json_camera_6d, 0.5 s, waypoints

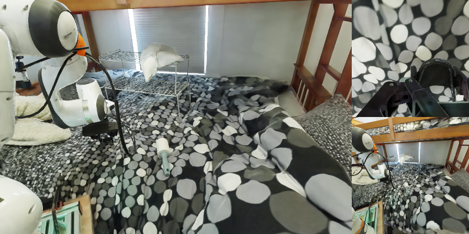R -342 119 983, 1 75 66, -97 16 -17, 50. Camera 651, -5 -87 -49
{"arm": {"position": [-0.342, 0.119, 0.983], "rotation": [0.235, 0.644, -0.728, -0.972, 0.161, -0.171], "gripper": 0.050}}

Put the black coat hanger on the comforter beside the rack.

{"arm": {"position": [-0.349, 0.140, 0.992], "rotation": [0.221, 0.651, -0.726, -0.975, 0.151, -0.162], "gripper": 0.011}}
